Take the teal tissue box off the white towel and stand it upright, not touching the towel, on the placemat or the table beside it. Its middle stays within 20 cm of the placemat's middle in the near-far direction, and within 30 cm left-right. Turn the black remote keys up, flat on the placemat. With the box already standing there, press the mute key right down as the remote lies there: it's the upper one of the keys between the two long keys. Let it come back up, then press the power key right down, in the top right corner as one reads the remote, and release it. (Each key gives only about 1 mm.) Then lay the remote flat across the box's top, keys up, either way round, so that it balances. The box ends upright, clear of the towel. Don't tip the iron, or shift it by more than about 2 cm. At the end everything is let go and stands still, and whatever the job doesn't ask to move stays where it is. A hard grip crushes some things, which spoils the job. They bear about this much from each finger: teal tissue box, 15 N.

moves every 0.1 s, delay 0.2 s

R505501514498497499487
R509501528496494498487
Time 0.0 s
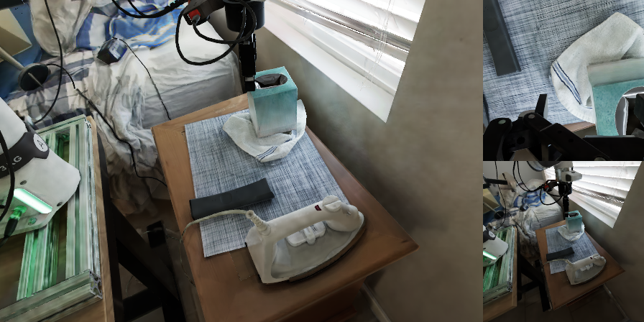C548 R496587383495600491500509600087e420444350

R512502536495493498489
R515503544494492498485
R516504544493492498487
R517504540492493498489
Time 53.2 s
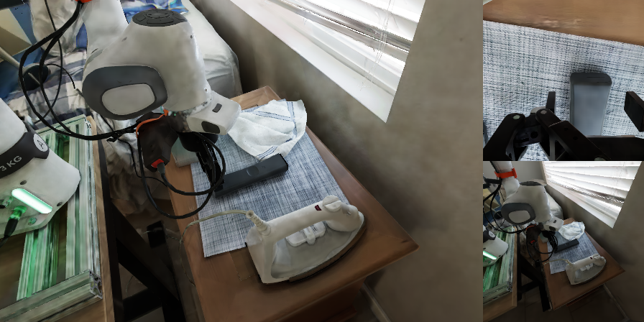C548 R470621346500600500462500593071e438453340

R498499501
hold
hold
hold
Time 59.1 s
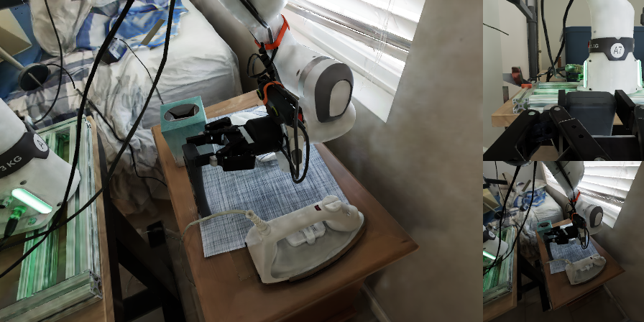C548 R469588336409488461460501592052e466503352

R512521501516500468490
R510521502515501468490
R508520502515501469490
R508520502515501470490
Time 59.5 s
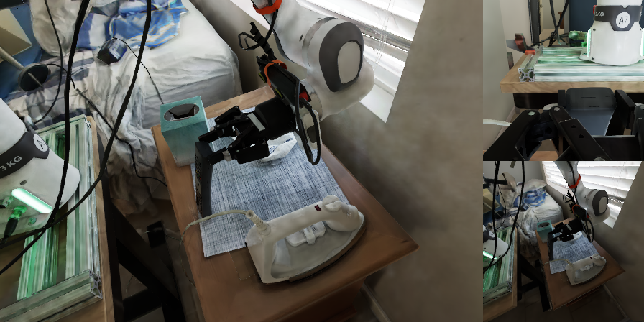C548 R474589337410514460459501591052e463491351

R507520502514502472490
R502518501511502478490
R499516500508503483490
R497515499507503487490
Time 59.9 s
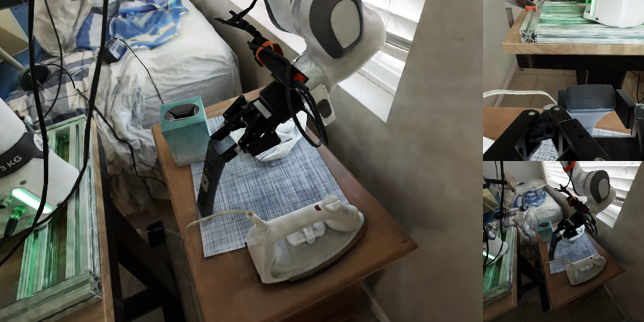C548 R480592339418543462458500591052e457477349

R497514500506503489490
R497512500506503490490
R497509501506502490490
R497505501506502491490
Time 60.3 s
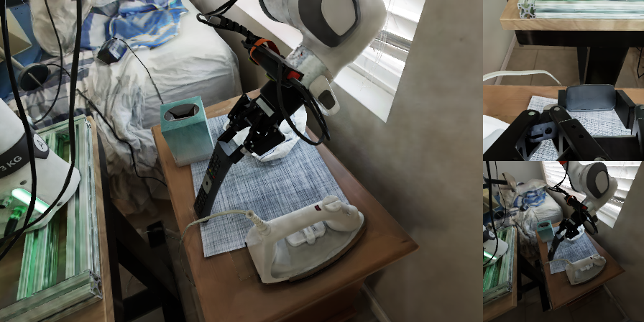C548 R483595340423552464459501591052e455473348

R495501501505502493490
R492497500504503496490
R491495499503503498490
R491495499502503498490
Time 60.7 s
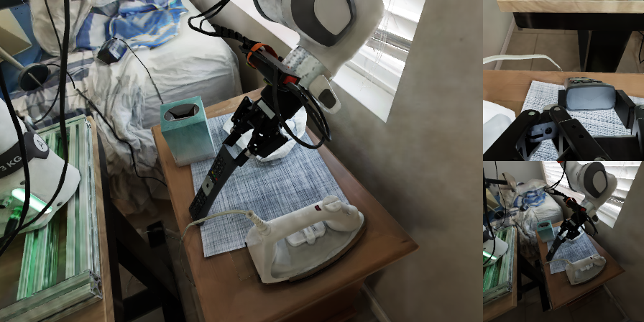C548 R484597340426558466458501591052e454471347

R491495499502503499490
R491496499502502499490
R491495499502502499490
R493495499
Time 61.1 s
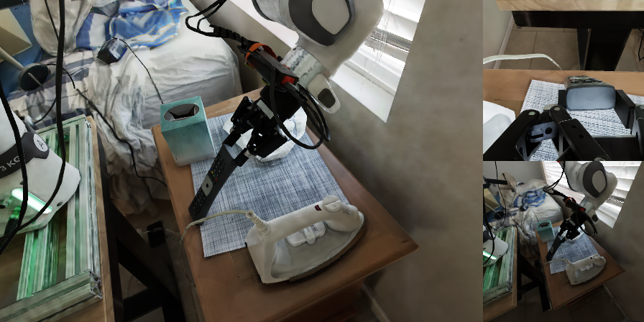C548 R483597340427560467460500591052e453469346

R496495499
R499495500
R501496500
R502498501
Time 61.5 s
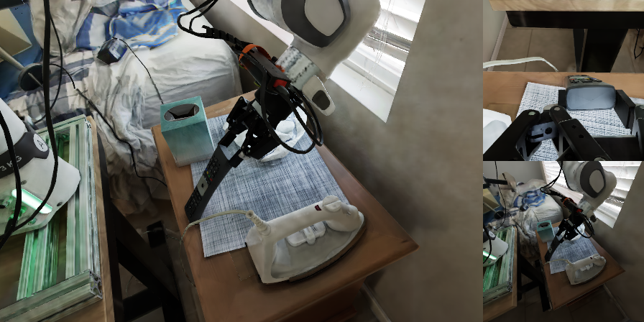C548 R482596340427561469461499592052e452468345

R501499500
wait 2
R510509503503500494490
R519518507506500486490
R526527510509500480490
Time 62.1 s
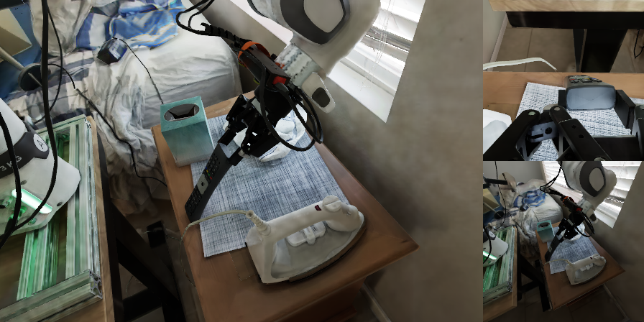C548 R483597341428563470461500592052e451466345

R528532511510500476490
R527535511511500475490
R526537510511500475490
R525538510512500475490
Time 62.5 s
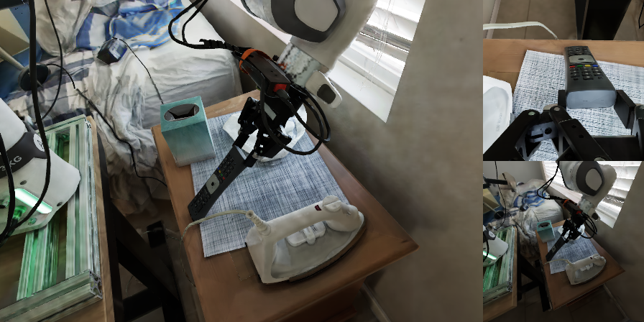C548 R491605344442578475460500592052e450465344

R525538510512500475490
R524538510512500475490
R523537510512499475490
R521535510511499476490
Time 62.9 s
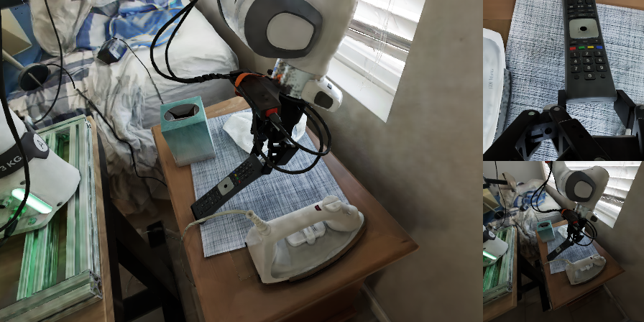C548 R499616347464592484461500592052e449463342

R520535510511499477490
R517534508510499480490
R515534507509499482490
R511528504506498487490
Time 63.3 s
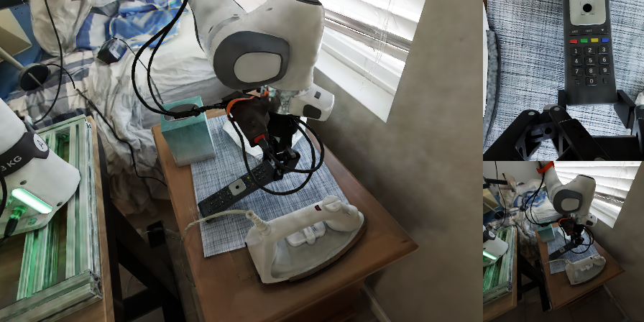C548 R505626350490599496462500592052e450465341

R508522503504498491490
R506514502502497495490
R505509501502497497490
R505499500501497498490
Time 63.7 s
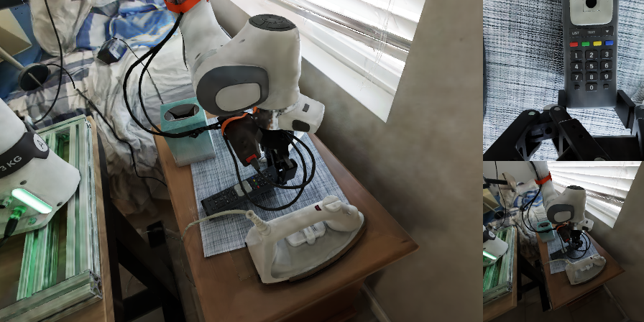C548 R507631351498600499462500593052e453468340

R504491500501497499490
R502481501501497499490
R500471502501497499490
R495458504500497500490
